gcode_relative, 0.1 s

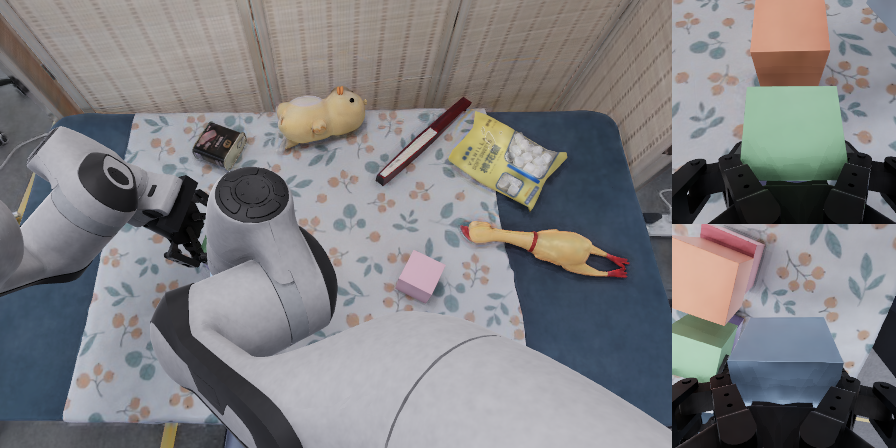R 377 147 201, -3 26 -96, -99 -14 0, 65. L 501 213 111, -13 -56 -82, -98 22 0, 65. Camera 195 -26 871, 41 2 -91, 0 -100 -2

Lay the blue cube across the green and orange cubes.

T1 G91 G1 X26.1 Y1.1 Z3.7 A0.0 B0.3 C-6.0 S24.4
T2 G91 G1 X0.0 Y0.0 Z0.0 A0.0 B0.0 C0.0 S24.8
